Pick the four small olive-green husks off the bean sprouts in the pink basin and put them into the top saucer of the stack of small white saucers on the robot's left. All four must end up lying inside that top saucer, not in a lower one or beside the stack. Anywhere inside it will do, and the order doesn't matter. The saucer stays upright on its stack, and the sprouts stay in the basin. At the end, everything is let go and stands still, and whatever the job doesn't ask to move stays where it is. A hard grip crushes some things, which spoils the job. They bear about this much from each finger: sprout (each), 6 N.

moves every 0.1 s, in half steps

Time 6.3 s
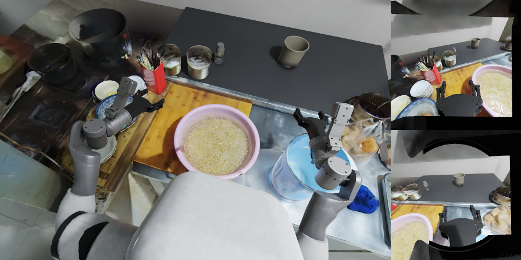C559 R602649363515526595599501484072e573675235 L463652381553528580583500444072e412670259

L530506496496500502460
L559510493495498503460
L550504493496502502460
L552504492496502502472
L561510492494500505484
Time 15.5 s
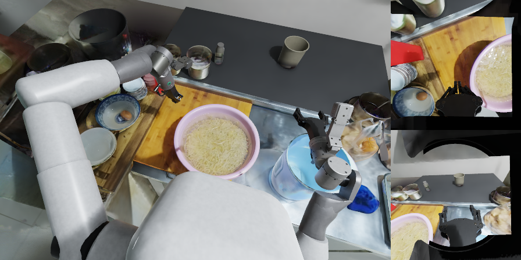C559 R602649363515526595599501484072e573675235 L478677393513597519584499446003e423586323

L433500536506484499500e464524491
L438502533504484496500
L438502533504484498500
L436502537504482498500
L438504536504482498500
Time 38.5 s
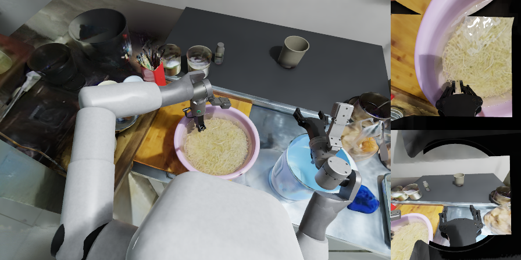C559 R602649363515526595599501484072e573675235 L505701371505600501541499409014e442603331

L502516499e522474500
L496512509
L496510506
L496512506
L497510504503500501491e513486498
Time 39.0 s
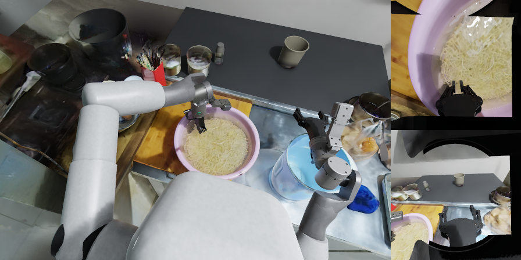C559 R602649363515526595599501484072e573675235 L505703371505600501541498409013e445601331

L497508504503500501491e513484498
L496504504504502503495
L497506499
L497504499
L497504499
L497494499
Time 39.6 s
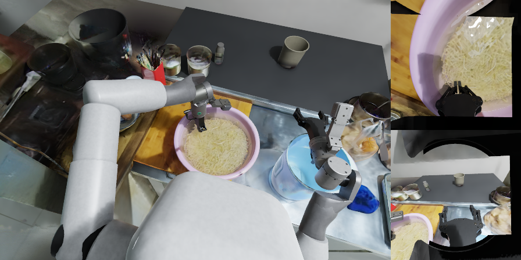C559 R602649363515526595599501484072e573675235 L505703372505600502541500409004e447598331

L497484499
L497462499
L501442502
L504456503e501464493
L505480502e504478496
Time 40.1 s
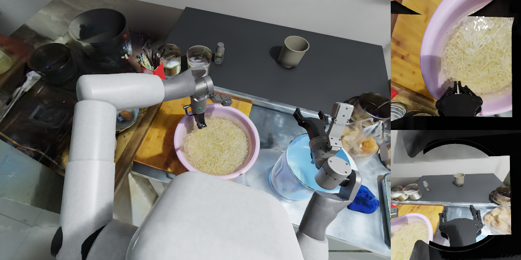C559 R602649363515526595599501484072e573675235 L505696372504600502541500409004e446593330

L501496502
hold
L503496501
L503496501
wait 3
L496470502
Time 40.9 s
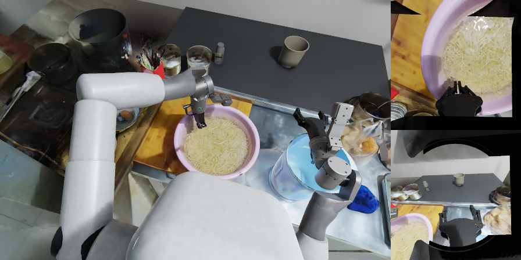C559 R602649363515526595599501484072e573675235 L505695372504600502540500408004e445592329

L491442505499498498500
L469424522503488496500
L450424534504482494500
L439444540505480493500
L437466539504478494500e456476484
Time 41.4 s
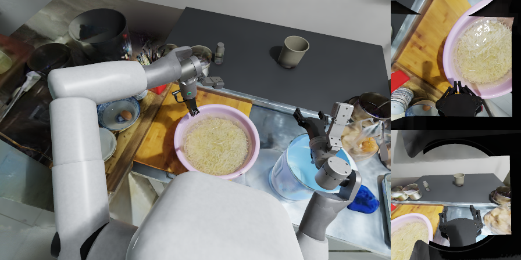C559 R602649363515526595599501484072e573675235 L496680378509600504551499414004e436585326

L441482530503480496500e466484486
L438486538505480497500
L437492539504480496500
L438496536504480494500
L438498538506478495500
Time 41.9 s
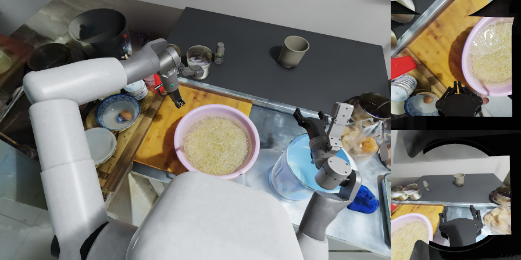C559 R602649363515526595599501484072e573675235 L483677385511599509563499422004e428584324

L435500540506476495500
L438500536504478496500
L437500539504478496500
L436500541506478495500
L437502539505478497500e469522491
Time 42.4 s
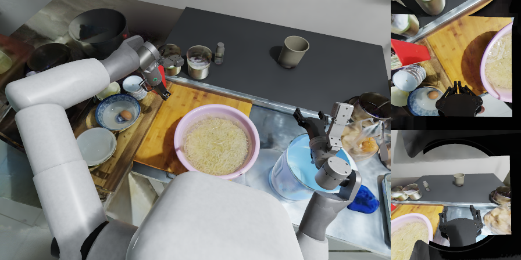C559 R602649363515526595599501484072e573675235 L466677396514598517577500437004e419587321

L436504537505476497500e470526495
L438502538506474495500
L440502537504476496500
L441502539505476497500
L438502541507474496500
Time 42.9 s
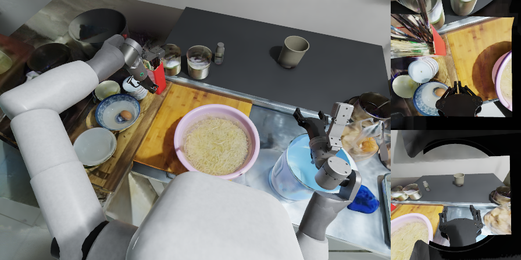C559 R602649363515526595599501484072e573675235 L452677405513596524589500454004e415591320

L444502535505478497500
L444504535505476497500
L442504540508472498500
L447504533506478499500
L448510535504478500500
